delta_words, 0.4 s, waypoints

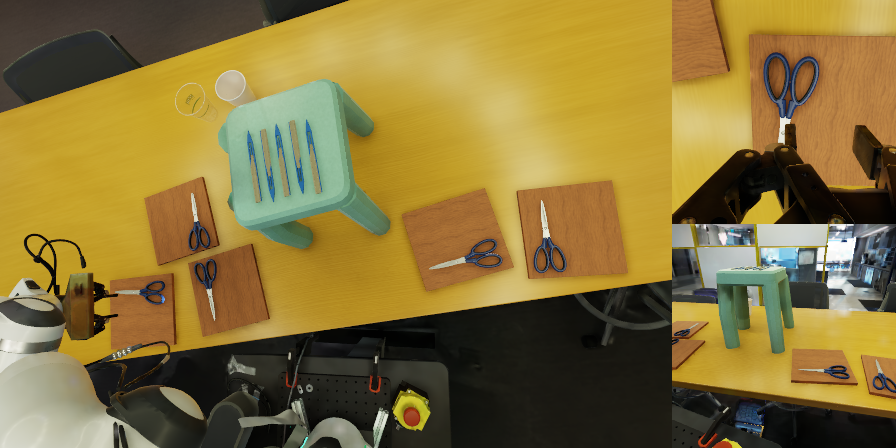R -769 808 -99, 0 100 0, 11 0 -99, 42. Camera 965, -22 97 12, 98 22 0

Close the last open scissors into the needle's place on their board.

R left 2 away 1 cw 1 close 1
